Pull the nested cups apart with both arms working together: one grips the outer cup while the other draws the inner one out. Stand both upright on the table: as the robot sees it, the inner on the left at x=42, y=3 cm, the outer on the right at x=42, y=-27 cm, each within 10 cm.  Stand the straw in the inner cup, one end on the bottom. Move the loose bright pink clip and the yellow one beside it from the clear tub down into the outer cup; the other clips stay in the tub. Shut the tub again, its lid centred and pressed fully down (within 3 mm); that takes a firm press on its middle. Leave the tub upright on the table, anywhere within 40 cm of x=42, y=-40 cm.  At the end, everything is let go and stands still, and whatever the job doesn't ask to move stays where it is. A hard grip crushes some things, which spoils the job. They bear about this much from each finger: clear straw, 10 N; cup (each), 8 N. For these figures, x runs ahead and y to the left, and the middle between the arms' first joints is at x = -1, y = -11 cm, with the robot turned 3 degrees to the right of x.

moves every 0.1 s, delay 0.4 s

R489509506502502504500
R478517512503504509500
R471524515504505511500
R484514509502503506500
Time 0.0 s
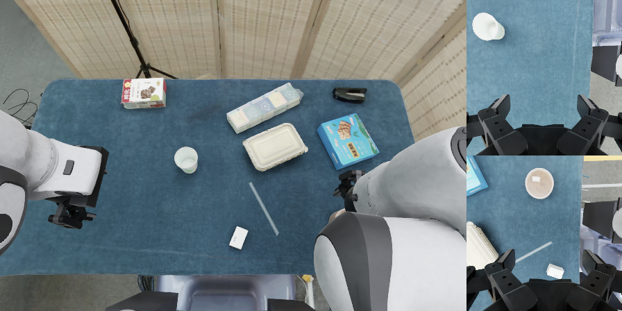C570 R554635266500600498494498400085e548550149 L429633277500600500493500400085e422549158

R484512509502503506500
R479514511503505509500
R472523516504505511500
R484516509502502506500
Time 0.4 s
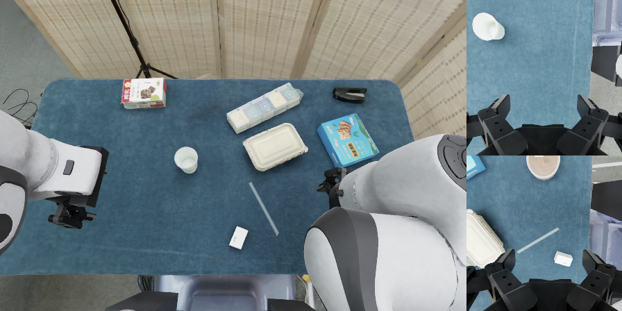C570 R546641270489599502489501401085e550548153 L429633277500600500493500400085e422549158

R484512509503502506500
R479513512504504509500
R472523515504505511500
R482518510502503507500
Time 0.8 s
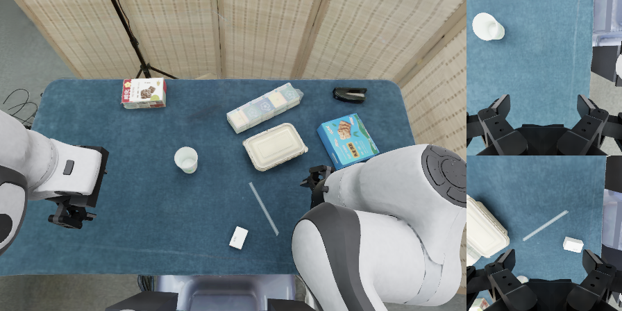C570 R537648275478597507483503401085e552546158 L429633277500600500493500400085e422549158

R483513511503503507500
R478513512503504509500
R472523515504504510500
R482518511502503506500
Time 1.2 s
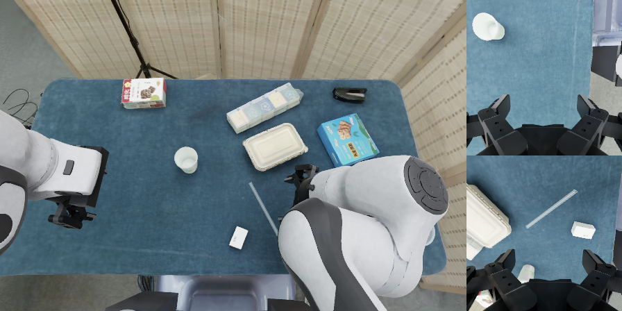C570 R529655279468594512477505403085e554544165 L429633277500600500493500400085e422549158

R483513511503503507500
R478513513504504509500
R473523516504505510500
R481519512502503506500
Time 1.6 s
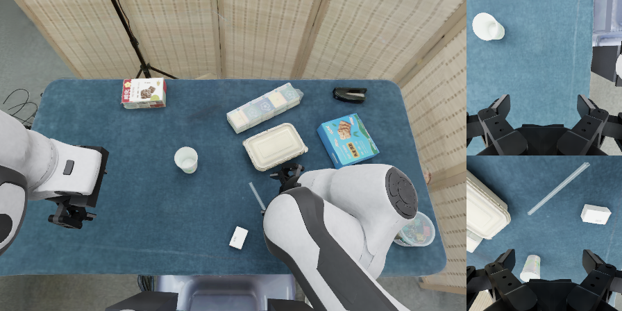C570 R521660283459589518472506404085e556542174 L429633277500600500493500400085e422549158

R482512514503503507500
R479513514504505509500
R472523514504505510500
R481518512503503506500
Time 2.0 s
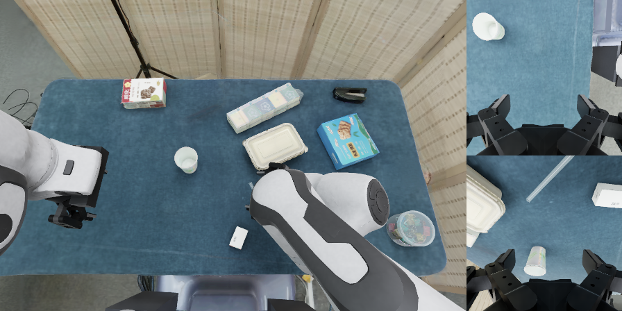C570 R511669288450583524465506406085e553541189 L429633277500600500493500400085e422549158

R483512514504503507500
R480513513504504509500
R474523515504505510500
R483518511502503506500
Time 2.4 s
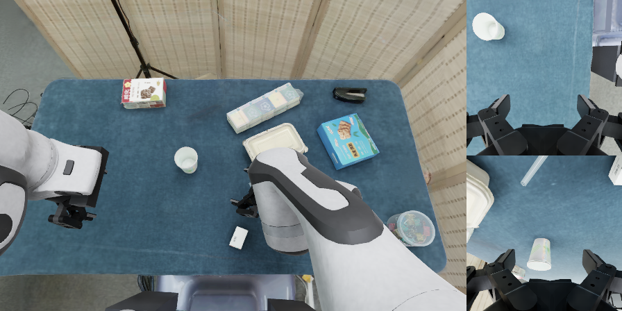C570 R502675293442575531459505409085e546543201 L429633277500600500493500400085e422549158

R482512511504503506500
R479512513504505509500
R475521514504505510500
R484518510502503505500
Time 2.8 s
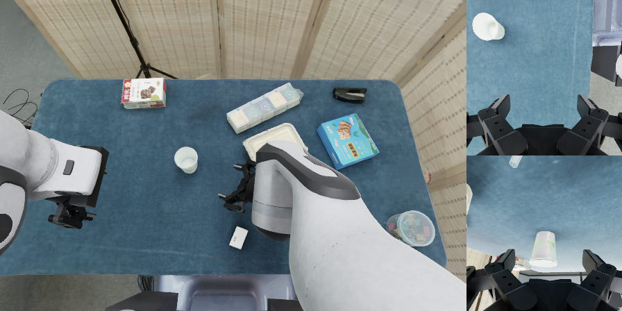C570 R494682298435566537453504412085e538546212 L429633277500600500493500400085e422549158

R488508509503503504500
R488505507503503505500
R488511506502502505500
R491512506501502503500
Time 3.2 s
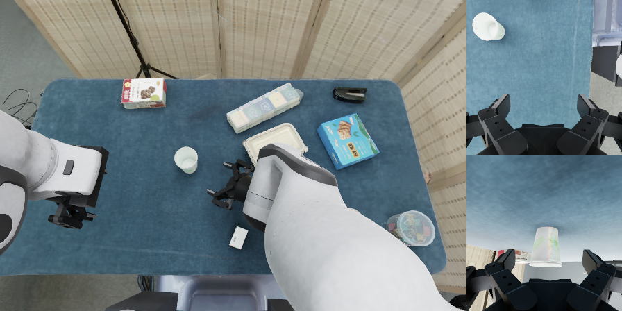C570 R485688303430557544448502415085e532551221 L429633277500600500493500400085e422549158

R492505507501502503500
R493503504501501503500
R495506503501501502500
R496506504502501502500
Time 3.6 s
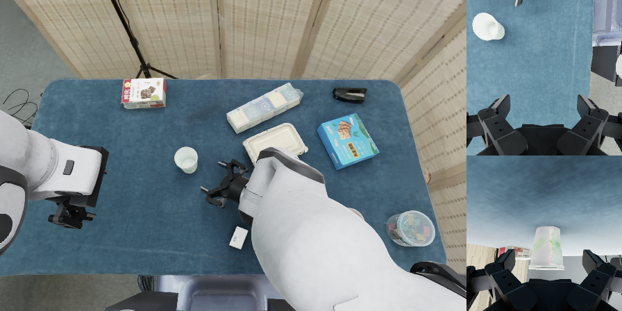C570 R481692305428551548445501417085e528555226 L429633277500600500493500400085e422549158

R494504504501501502500
R495504504501501502500
R497503503
R499502501
